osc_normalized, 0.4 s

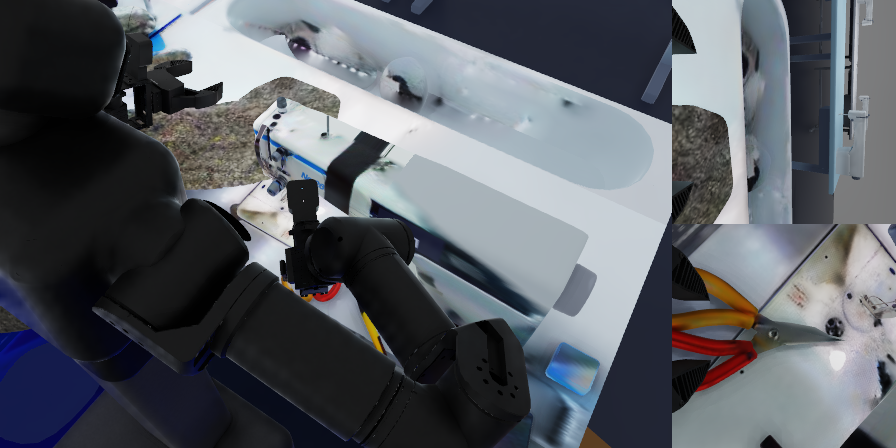R 249 -185 22, 30 27 -91, 66 -75 0, 49. L 478 221 116, 95 -15 -27, -15 -99 3, 94. Camera -146 -502 908, 47 31 -82, 55 -83 0

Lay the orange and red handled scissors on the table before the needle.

[-0.001, 0.001, -0.019, 0.000, 0.000, 0.000, -0.06, 0.000, 0.000, 0.000, 0.000, 0.000, 0.000, -1.00]
